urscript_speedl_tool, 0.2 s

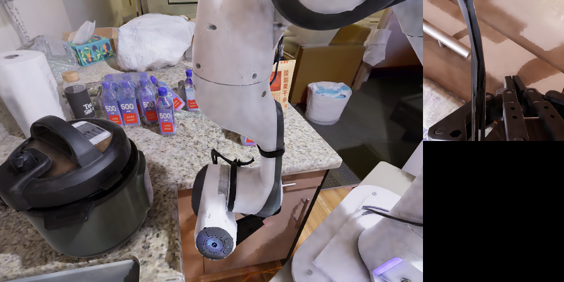R 31 605 490, 8 59 80, -80 52 -30, 6. Camera 522, 0 62 79, 100 0 0

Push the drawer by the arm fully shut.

speedl(in_tool([-0.019, -0.004, 0.027, 0.06, -0.06, 0.03]), a=5)
rq_move(238)
